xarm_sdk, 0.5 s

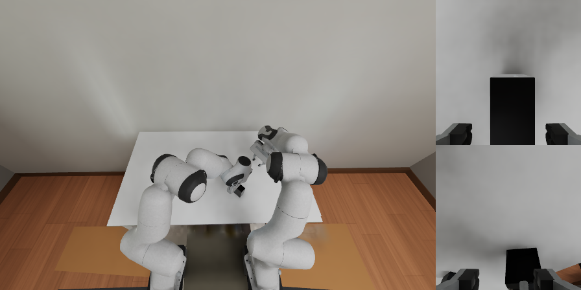R 549 -289 147, -36 53 -77, -81 -59 -3, 45. L 396 -150 106, -2 1 -100, 72 -69 -2, 63. Camera -104 16 1154, 62 -3 -78, -2 -100 2
right.set_servo_cartesian([548.5, -289.2, 146.6, -177.8, 39.7, -52.6])
right.set_gripper_position(495)
left.set_servo_cartesian([396.5, -149.9, 105.7, -179.0, 0.2, 46.1])
left.set_gripper_position(684)

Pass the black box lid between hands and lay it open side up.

right.set_servo_cartesian([548.6, -289.2, 146.7, -177.8, 39.8, -52.6])
right.set_gripper_position(488)
left.set_servo_cartesian([399.2, -151.2, 95.2, -180.0, -0.2, 46.3])
left.set_gripper_position(703)
